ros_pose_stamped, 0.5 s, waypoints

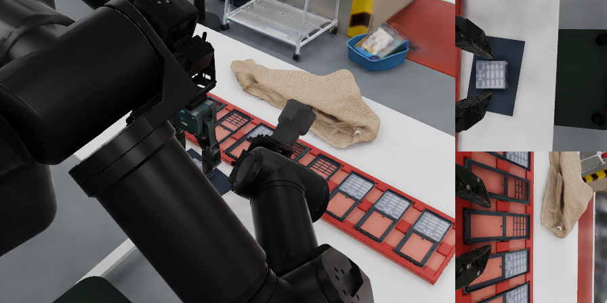R 472 -185 14, 71 1 -70, 2 -100 0, 67. L 345 1 31, 0 0 -100, -5 100 0, 59. Camera -182 -559 763, 55 49 -67, 67 -75 0
right_pose: {position: {x: 0.4721, y: -0.1851, z: 0.0137}, orientation: {x: -0.923, y: -0.010, z: -0.385, w: 0.002}}
right_gripper: {position: 0.0666}
left_pose: {position: {x: 0.3450, y: 0.0015, z: 0.0307}, orientation: {x: 0.026, y: -1.000, z: 0.001, w: 0.000}}
left_gripper: {position: 0.0589}

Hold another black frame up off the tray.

right_pose: {position: {x: 0.4715, y: -0.1841, z: 0.0151}, orientation: {x: -0.923, y: -0.007, z: -0.385, w: 0.001}}
right_gripper: {position: 0.0404}
left_pose: {position: {x: 0.3449, y: 0.0013, z: 0.0307}, orientation: {x: 0.026, y: -1.000, z: 0.001, w: 0.000}}
left_gripper: {position: 0.0597}
